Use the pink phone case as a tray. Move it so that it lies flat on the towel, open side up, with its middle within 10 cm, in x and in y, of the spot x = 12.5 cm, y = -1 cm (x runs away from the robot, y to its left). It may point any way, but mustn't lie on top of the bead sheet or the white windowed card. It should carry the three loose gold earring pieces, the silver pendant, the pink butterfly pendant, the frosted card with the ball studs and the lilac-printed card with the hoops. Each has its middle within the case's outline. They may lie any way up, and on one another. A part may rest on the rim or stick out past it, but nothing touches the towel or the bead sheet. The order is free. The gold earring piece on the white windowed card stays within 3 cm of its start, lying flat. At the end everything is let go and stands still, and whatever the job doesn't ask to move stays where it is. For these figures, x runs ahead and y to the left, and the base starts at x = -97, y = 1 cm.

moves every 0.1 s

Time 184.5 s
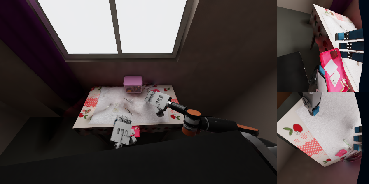C549 R540668348547586517532501405141e632627287 L474677304462592509466476591063e411637219 E492549

R500500502
R501500502
R501500502
R501500502
hold
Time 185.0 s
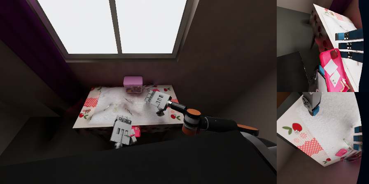C549 R541668349547586517532501405141e632627287 L474677304462592509466476591063e411637219 E492549

hold
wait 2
R499501500
R499503500
R499504500
R499503500
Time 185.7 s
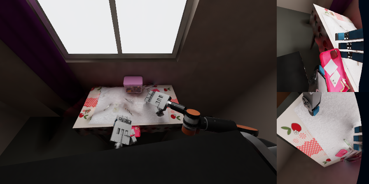C549 R540669349547586517532501405141e632627287 L474677304462592509466476591063e411637219 E492549

R499503499
R500503499
R500502500
R499502500
R499502499
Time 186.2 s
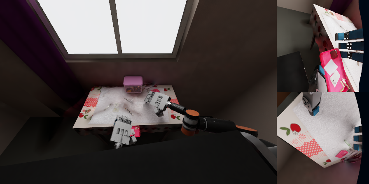C549 R540671349547586517532501405141e631628286 L474677304462592509466476591063e411637219 E492549

R499502499
R499502500
R500502500
R500502499
R500502499
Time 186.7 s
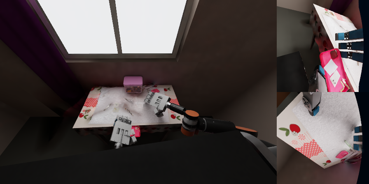C549 R540672349547586517532501405141e631628286 L474677304462592509466476591063e411637219 E492549

R500503500
R500503500
hold
hold
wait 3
R504501502
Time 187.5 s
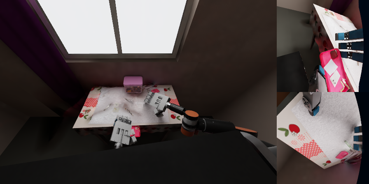C549 R540672349547587517532502405141e631628285 L474677304462592509466476591063e411637219 E492549

R508502503
R512501503
R514501501
R509501500
R507501496
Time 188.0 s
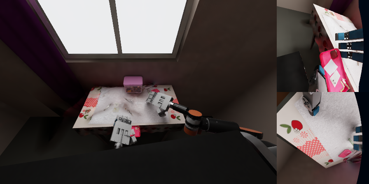C549 R545673350547586517532502405142e635628284 L474677304462592509466476591063e411637219 E492549

R509500492
R508501492
R504501490
R501500487499501500500
R500500487
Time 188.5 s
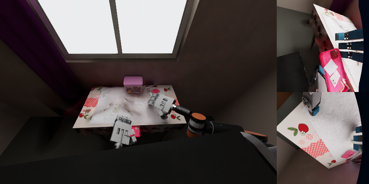C549 R548672344547587516531501405142e638629280 L474677304462592509466476591063e411637219 E492549

R499501487499501501500
R497501487
R496501486
R497500492
R498500492499500500500
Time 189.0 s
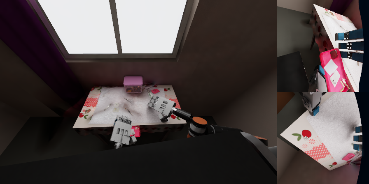C549 R546672339547587515530501405142e638630277 L474677304462592509466476591063e411637219 E492549

R497500488
R496501486499501501500
R497501491e496505491
R496501492
R494500488
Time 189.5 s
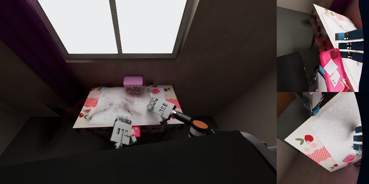C549 R545672333546588514529500404142e636633273 L474677304462592509466476591063e411637219 E492549

R494500487499501500500
R493501488
R492500488
R492500487499500501500
R495501492
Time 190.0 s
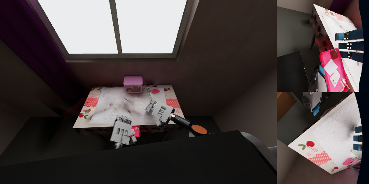C549 R541672327546588513528499404141e633635270 L474677304462592509466476591063e411637219 E492549

R495501493
R493500489499501500500
R492500487
R495500493
R495501493
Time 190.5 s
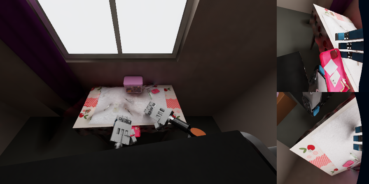C549 R538672323546588511527499404141e630636268 L474677304462592509466476591063e411637219 E492549

R493501489499501501500
R492500488
R495500493
R495500493e493503491
R493500490e490504489
